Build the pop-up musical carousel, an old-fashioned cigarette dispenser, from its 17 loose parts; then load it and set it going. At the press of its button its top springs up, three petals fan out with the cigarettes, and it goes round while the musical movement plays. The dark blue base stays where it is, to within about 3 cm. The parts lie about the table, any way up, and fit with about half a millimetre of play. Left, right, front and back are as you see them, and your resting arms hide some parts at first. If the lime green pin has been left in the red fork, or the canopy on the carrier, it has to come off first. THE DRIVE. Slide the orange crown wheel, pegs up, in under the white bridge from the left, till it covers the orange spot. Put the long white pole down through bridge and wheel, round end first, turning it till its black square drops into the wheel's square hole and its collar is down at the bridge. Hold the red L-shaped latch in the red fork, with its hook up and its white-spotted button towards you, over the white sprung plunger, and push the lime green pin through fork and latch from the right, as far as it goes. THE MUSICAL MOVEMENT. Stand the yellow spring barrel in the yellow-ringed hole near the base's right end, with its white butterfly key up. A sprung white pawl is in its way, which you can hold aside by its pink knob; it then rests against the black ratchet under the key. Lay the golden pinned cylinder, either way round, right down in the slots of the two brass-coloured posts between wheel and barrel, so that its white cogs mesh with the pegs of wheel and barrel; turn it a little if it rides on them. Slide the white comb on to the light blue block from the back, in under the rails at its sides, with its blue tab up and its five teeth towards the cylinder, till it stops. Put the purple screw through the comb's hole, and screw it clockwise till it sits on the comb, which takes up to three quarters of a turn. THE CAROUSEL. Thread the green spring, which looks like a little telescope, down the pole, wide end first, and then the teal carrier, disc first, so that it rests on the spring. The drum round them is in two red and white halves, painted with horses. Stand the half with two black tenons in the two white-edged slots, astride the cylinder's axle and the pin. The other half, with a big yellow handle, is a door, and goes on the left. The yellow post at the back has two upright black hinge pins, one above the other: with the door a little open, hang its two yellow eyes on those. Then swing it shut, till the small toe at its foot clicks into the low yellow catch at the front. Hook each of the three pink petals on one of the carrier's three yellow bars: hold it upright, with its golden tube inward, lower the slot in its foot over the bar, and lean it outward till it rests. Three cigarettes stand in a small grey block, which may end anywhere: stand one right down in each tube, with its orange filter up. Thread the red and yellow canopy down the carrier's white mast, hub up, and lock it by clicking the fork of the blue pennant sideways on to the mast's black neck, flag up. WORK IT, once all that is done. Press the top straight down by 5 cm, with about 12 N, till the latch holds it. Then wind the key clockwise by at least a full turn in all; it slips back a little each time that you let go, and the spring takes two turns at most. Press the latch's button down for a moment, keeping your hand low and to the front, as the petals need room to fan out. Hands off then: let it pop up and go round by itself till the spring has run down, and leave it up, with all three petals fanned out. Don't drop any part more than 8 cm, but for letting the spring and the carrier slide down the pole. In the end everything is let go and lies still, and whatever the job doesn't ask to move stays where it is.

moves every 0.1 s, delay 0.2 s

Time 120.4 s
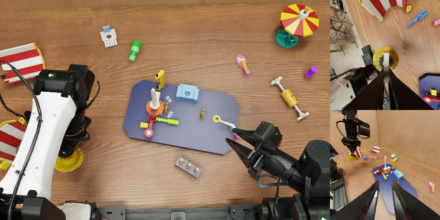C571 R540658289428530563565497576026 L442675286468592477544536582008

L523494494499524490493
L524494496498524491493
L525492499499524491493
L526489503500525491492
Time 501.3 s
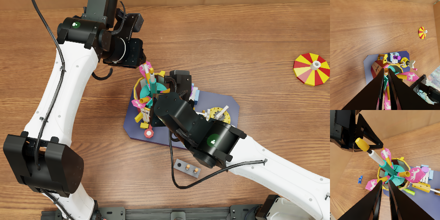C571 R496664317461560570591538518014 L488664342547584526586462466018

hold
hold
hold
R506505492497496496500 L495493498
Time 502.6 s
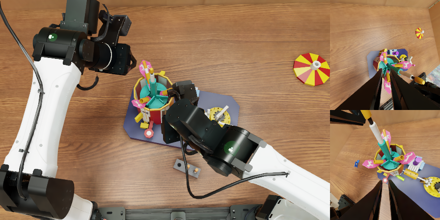C571 R503667304459573555591524535014 L481653330547581536586466462016

R519530475493486485506 L484502464513501503500
R519530474493486485507 L485502465514500504500
R520530474493486485507 L485502465515500504500
R520530475493487485500 L485503466514500504500
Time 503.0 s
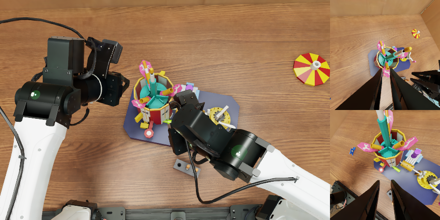C571 R508671297462581545588516545027 L478651316547573549586474455016

R520530474493486485508 L486502466514500504500
R520530473492486485508 L486504467514500504500
R519529472492486486500 L487503468513500504500
R519529472492485486500 L487503468514500504500
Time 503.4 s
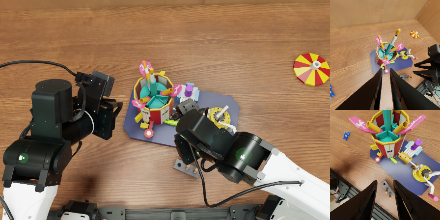C571 R514676291468587537584508554038 L474651301547563562586485451016

R519529471492485485500 L488503467514500504500
R520529472493485485500 L488504467513500503500
R520529472493485486500 L489504466512501504500
R521528473493486486500 L492506466511502503500
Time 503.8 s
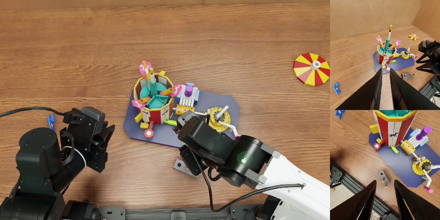C571 R518680284474593528577502564038 L470650288544550575587497451016

R519526475493487487500 L497503469511504503500
R516524479493490488500 L505501477509506503500
R513520484495493491500 L512496489507511502500
R511518489496495493500 L513495495505512501500
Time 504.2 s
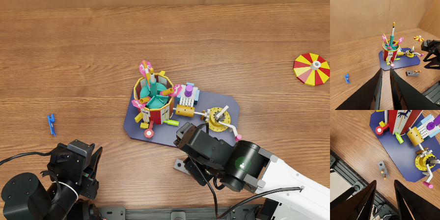C571 R522683278480596521569498572038 L464652278535543583591504459016

R510517491496497494500 L507497497503509499500
R510522490496496493500 L506496499502508499500
R510527490495496493500 L505492500503508499500
R510530489495496492500 L506488501504509500500
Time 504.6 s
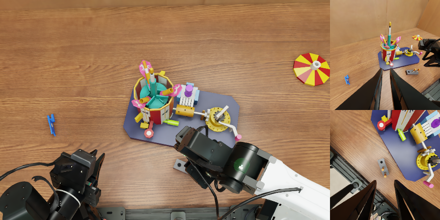C571 R523684277481596520567498574038 L466654276538543582590505456016

R510529490495496492500 L504488501505507501500
R510528490495496492500 L502492500504504500500
R509527491495496492500 L500496500
R509527490495496493500 L498498500
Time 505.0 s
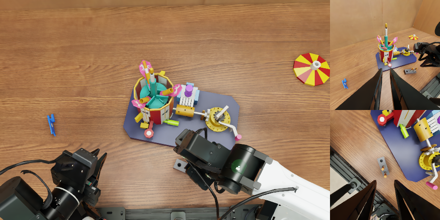C571 R523688276482597519566497575038 L468652276545541580586507449016

R509527490495496493500 L498499500
R510526490495497492500 L498500500
R510523490495497493500
R510520491496497493500
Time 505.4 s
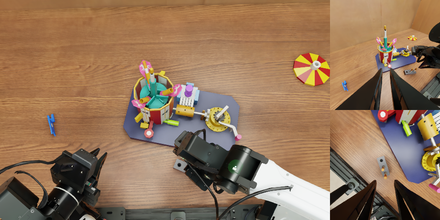C571 R523691276483597518565497576038 L468651276545540580585508448016

R510519491496498493500
R509518492496498494500
R510518492496498494500
R510518492496498493500
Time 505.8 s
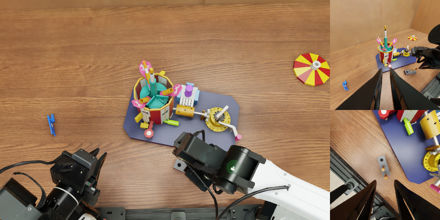C571 R523692275483597518564497577038 L467651276545540580585507449016

R508514493497498495500
R505508496498499497500
R503503498
hold
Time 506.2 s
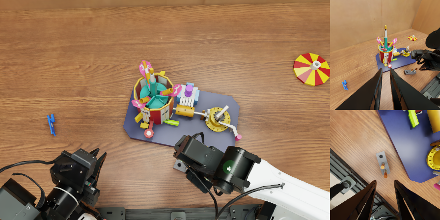C571 R525696274488598515563496578038 L467651276545540580586507449016

hold
hold
hold
hold
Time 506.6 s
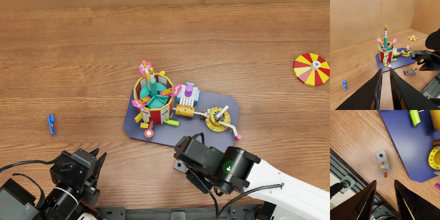C571 R525696274488598514563497578038 L467651276545540580586507449016

hold
R500507501
R500512502
R500513503
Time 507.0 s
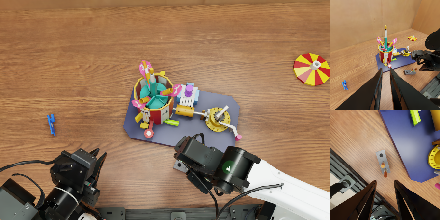C571 R526696273488598514563496578038 L467651276545540580586506449016

R500511503
R499509504
R498508503
R498507503
